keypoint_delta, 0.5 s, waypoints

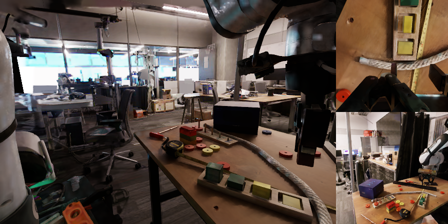R 239 140 277, 0 100 1, 54 -1 84, 47. Camera 255, -1 20 98, 100 3 0

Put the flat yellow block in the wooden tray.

R501496500495499495501501502
